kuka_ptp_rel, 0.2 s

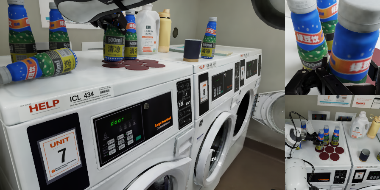R joints 20 35 -14 -59 -51 97 -90, 762 -65 127, 21 -83 -52, -97 -24 -1, 63. Camera 202 432 145, 61 -72 -33, -75 -66 5

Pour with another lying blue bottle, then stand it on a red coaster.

PTP_REL {A1 0.22, A2 0.27, A3 -0.14, A4 -0.66, A5 -0.16, A6 0.24, A7 0.58}
GRIP(22.6)
